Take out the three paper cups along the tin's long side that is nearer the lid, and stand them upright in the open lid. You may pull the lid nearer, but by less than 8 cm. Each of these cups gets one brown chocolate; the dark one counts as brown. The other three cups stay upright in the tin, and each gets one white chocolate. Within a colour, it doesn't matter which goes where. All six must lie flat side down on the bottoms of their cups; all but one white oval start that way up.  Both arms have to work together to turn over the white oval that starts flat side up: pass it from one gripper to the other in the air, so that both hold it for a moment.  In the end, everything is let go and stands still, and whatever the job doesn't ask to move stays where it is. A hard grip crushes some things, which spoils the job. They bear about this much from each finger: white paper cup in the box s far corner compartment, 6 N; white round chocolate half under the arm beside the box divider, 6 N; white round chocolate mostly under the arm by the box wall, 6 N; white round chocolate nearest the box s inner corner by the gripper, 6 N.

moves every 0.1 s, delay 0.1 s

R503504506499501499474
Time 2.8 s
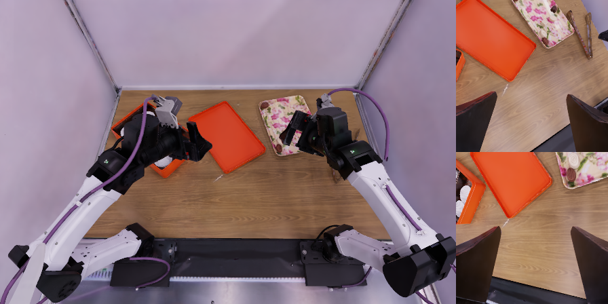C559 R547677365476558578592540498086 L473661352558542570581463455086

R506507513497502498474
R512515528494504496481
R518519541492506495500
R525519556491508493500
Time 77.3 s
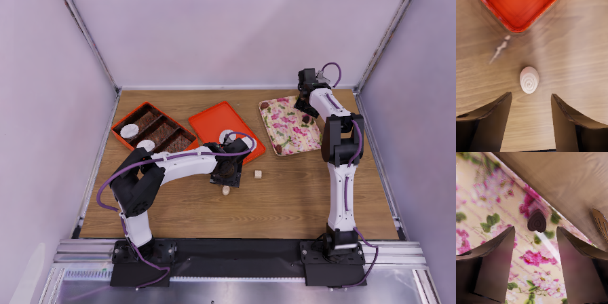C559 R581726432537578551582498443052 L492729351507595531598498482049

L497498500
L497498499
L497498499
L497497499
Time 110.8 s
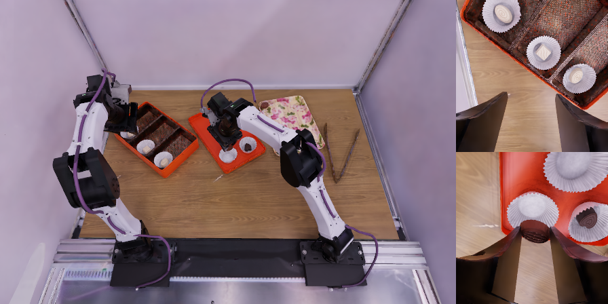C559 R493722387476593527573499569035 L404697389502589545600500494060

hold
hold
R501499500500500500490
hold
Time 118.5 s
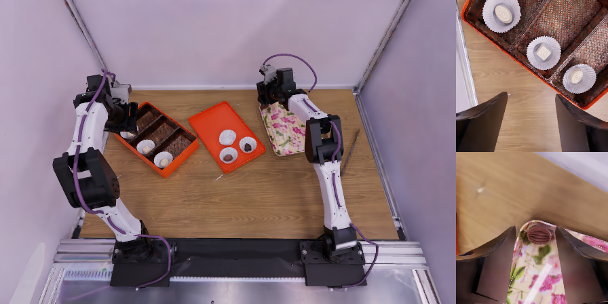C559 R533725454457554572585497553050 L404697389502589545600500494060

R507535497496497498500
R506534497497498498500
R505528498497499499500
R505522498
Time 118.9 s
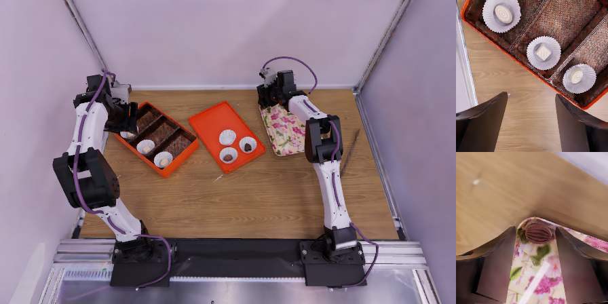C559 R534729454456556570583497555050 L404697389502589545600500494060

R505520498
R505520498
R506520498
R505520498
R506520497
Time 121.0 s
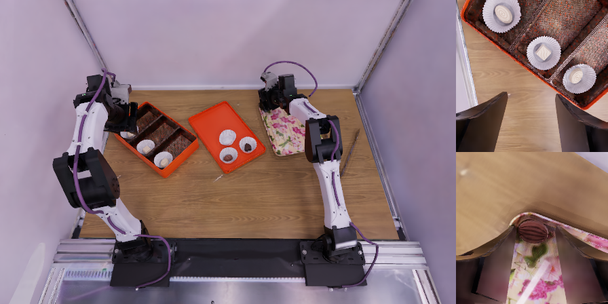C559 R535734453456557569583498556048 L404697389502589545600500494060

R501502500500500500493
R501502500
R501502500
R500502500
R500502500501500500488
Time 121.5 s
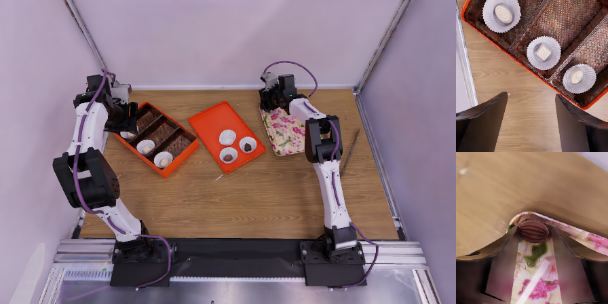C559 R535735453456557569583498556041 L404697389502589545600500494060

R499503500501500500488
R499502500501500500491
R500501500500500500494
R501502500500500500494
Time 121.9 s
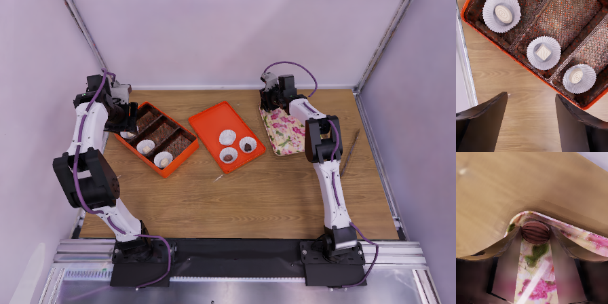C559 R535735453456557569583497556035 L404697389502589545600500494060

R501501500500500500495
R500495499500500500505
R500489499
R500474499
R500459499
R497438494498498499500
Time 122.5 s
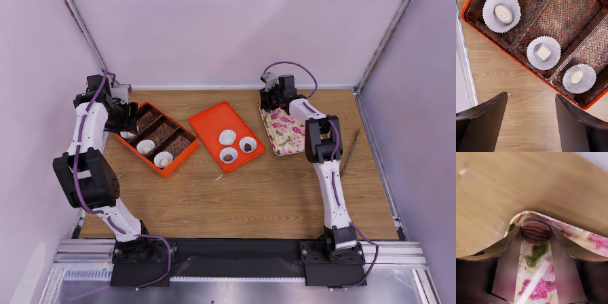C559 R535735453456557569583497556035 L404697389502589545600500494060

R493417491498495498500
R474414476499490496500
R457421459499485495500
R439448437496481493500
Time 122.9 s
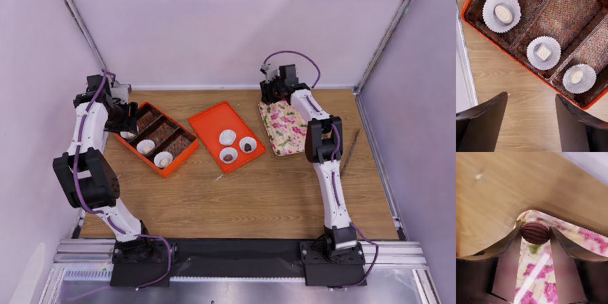C559 R533721450455562564581498559035 L404697389502589545600500494060

R429465428494479492500
R430478427494479492500
R437482432495481492500
R446483438496483493500
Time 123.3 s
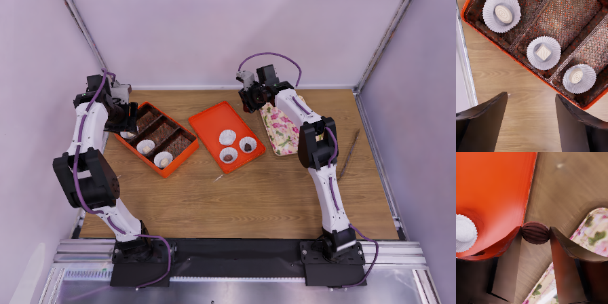C559 R511718430448570549567498574035 L404697389502589545600500494060

R450480442497484493500
R458481452498487495500
R465484459499489496500
R480487475501493498500
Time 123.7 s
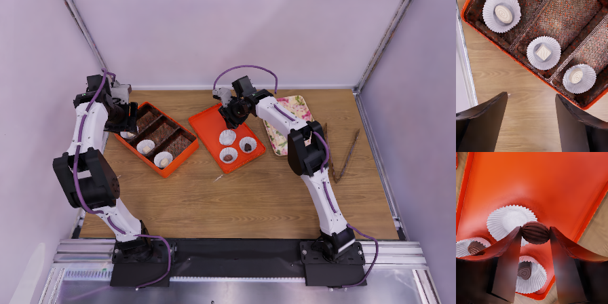C559 R493722411447578532552500585035 L404697389502589545600500494060

R491491486502496499500
R499487495503499500500
R501479503505500502500
R498472507507500504500
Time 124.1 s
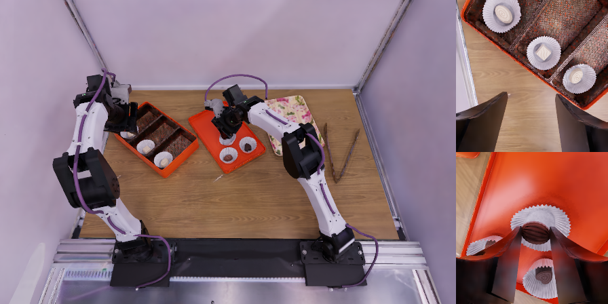C559 R491728405449581527549502587035 L404697389502589545600500494060

R497469508507500504500
R497468508507500504500
R497466508507500504500
R497468507507500504500
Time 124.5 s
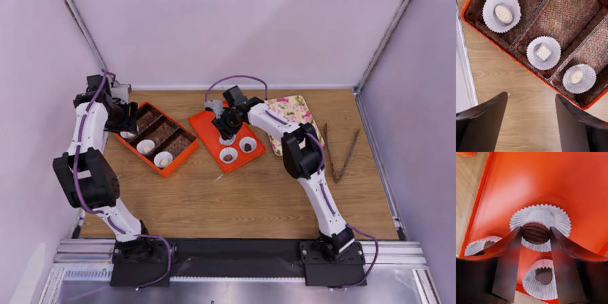C559 R491727405449581528549501587035 L404697389502589545600500494060

R497474507506500503500
R498485505504500502500
R499498503
R500505502
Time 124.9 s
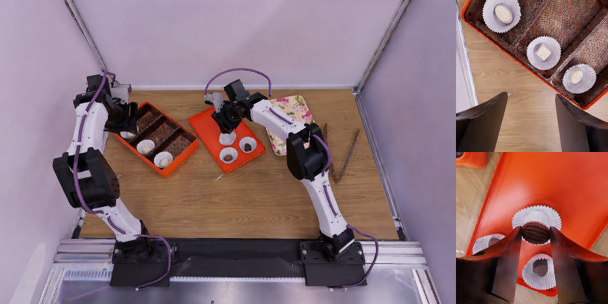C559 R490719407446577533549497587035 L404697389502589545600500494060

R500506501
R500506501
R500506501
R500506501
R500506501
R501508500
R501509499
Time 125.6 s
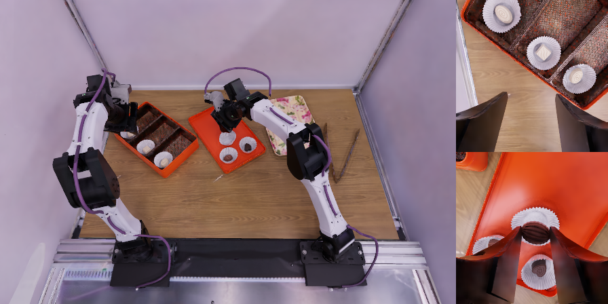C559 R490718407445577534549497587035 L404697389502589545600500494060

R501509498
R501507499
R501504499
hold
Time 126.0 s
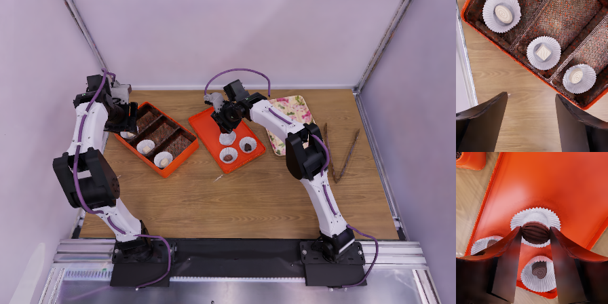C559 R490720407446578533549497587035 L404697389502589545600500494060

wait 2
R503507498
R505515497
R505524497
R506529497
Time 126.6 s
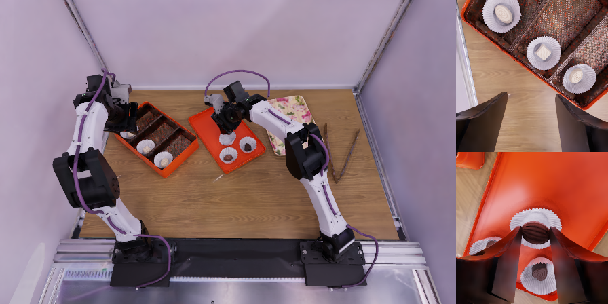C559 R490723407446578532549498587035 L404697389502589545600500494060

R503523500
R500520503
R499516503
R499515503
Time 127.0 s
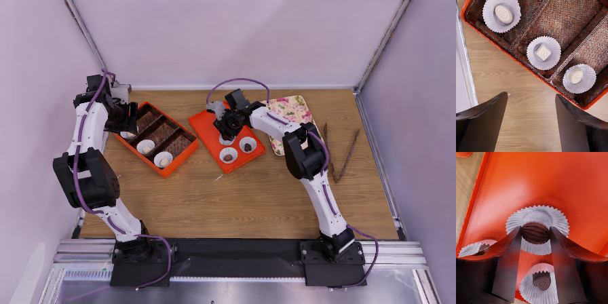C559 R491730406447578532549498587035 L404697389502589545600500494060

R501514500
R502514498
R503512497
R503510498
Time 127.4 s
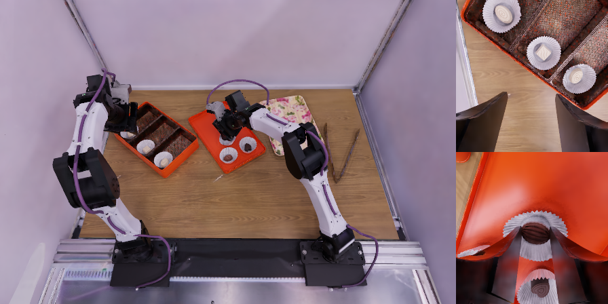C559 R490731407446577533549497587035 L404697389502589545600500494060

R503510497
R503510497
R503510497498500499514
R502506498499500500509
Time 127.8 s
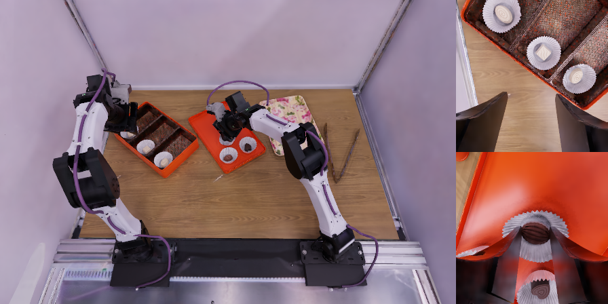C559 R491733406446578533549497587037 L404697389502589545600501494060

R501503499499500500506
hold
R499498500
R499498500
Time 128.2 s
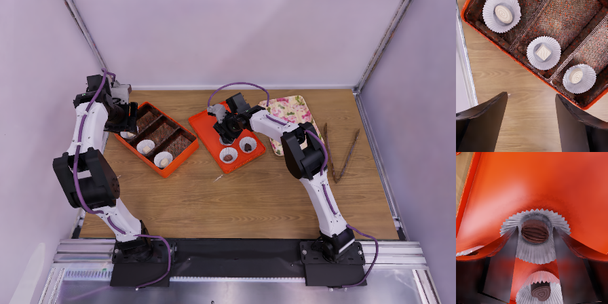C559 R492734406447578532549498587044 L404697389502589545600501494060

R499492500
R499487500
R499475500
R499462500
R502444500501501501500
R506432497500503501500
R527429489498510499516
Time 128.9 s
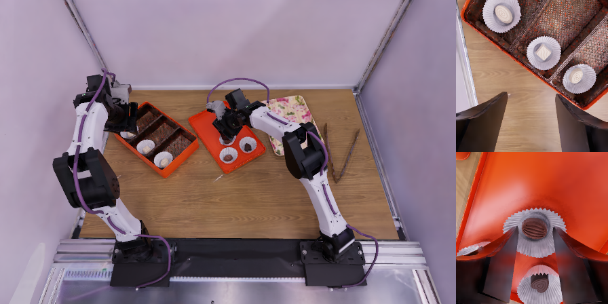C559 R492728407447579532549498587044 L404697389502589545600501494060

R545424484498517499516
R565431479498523498513
R578445475497527497500
R583463473495528496500
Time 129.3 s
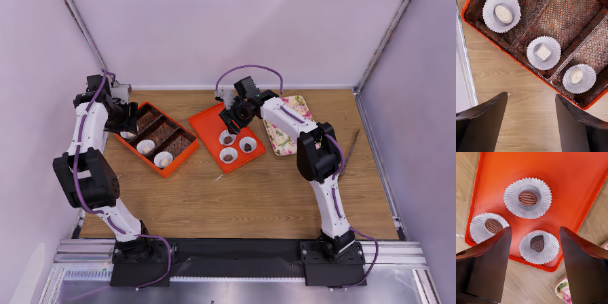C559 R506710403453580538562499578060 L404697389502589545600501494060

R582475472493529495500
R581480472493528495500
R580478471494528495500
R575476471495526495500
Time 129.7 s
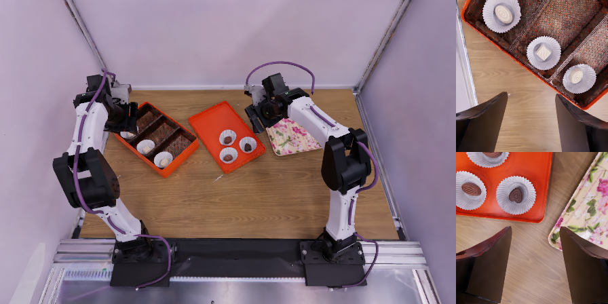C559 R531705397467584543580501560060 L404697389502589545600501494060

R570475472495525496500
R559479474496521496500
R551485475495517496500
R538490477496512497500
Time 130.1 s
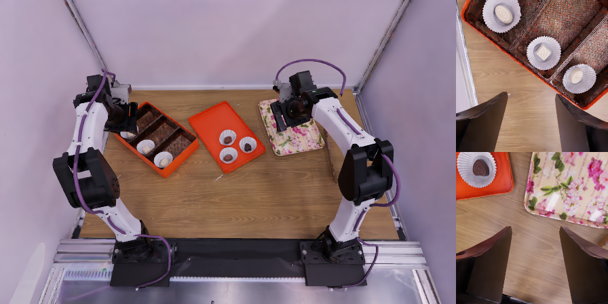C559 R548700393478585547590500543060 L404697389502589545600501494060

R529491480497507497500
R518493483498504498500
R510492487499502498500
R505493489
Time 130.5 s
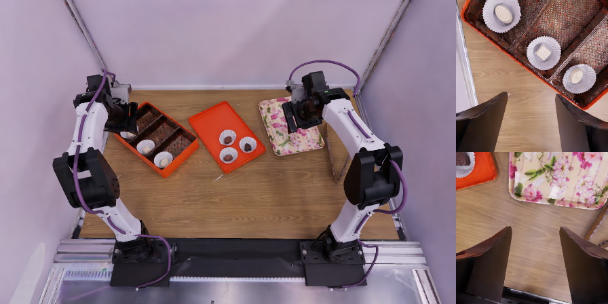C559 R556699390482587546593500536060 L404697389502589545600501494060

R504494490
R504494490
R504494490
R503494491
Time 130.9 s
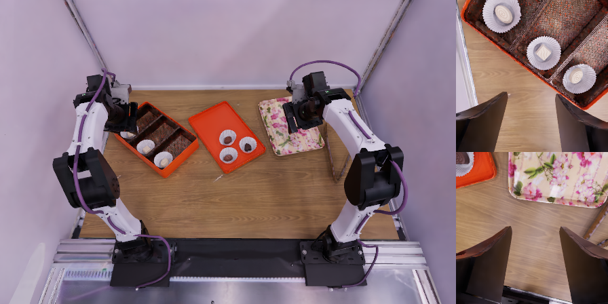C559 R557699389483587546593500536060 L404697389502589545600501494060

R502495494
R501498497
hold
R499502500
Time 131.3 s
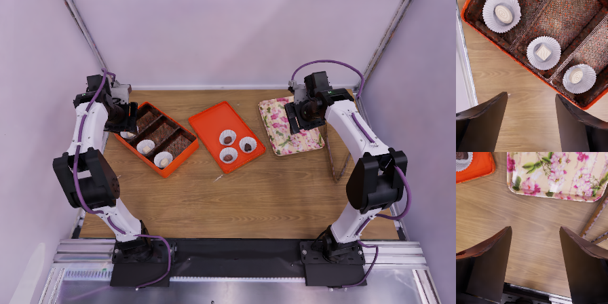C559 R558697387484587546594498535060 L404697389502589545600501494060

R499502501
R498502501
R498502501
R498502501
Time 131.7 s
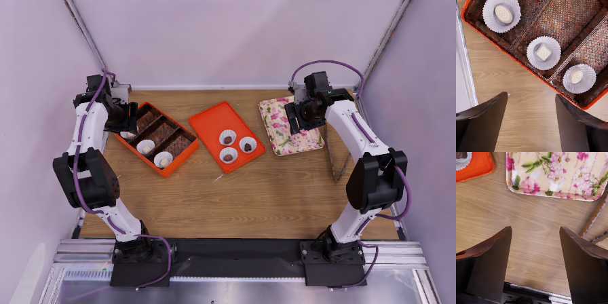C559 R558697387484587546594498535060 L404697389502589545600501494060

R499502501
R500502501
R500502501
hold
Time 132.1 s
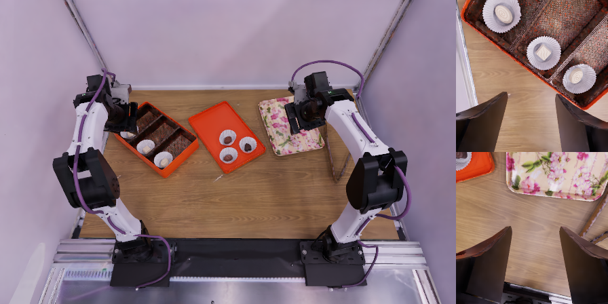C559 R558697387484587546594498535060 L404697389502589545600501494060

hold
hold
hold
hold
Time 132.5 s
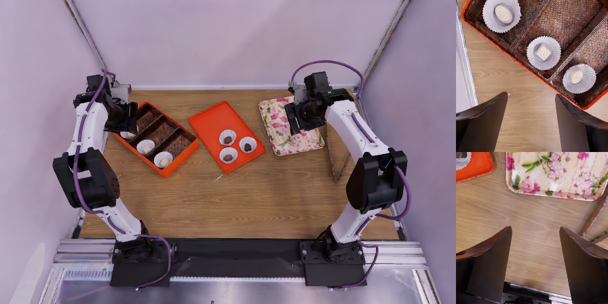C559 R558697387484587546594498535060 L404697389502589545600501494060

hold
hold
hold
hold
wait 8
done
